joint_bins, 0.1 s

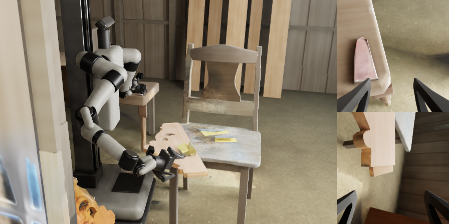R joints 20 61 25 -80 -43 -69 -1, 377 -420 79, 69 60 -40, 42 11 90, 86. L joints 17 21 89 -76 11 30 -26, 38 779 29, 33 80 -51, 93 -37 1, 54. Camera 479 -1818 827, -9 93 -34, 100 10 0

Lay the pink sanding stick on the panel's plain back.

128 128 128 128 128 128 128 243 125 131 129 131 128 131 132 152
